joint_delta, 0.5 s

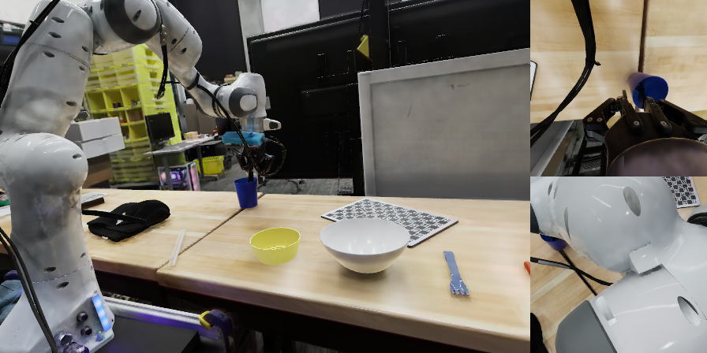R joints -15 25 1 -105 7 131 -11, 635 -130 98, 4 11 -99, 13 98 11, 32. Camera -374 -594 371, 89 38 -23, 36 -92 -13

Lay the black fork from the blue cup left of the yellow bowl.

R537380514329483747477499
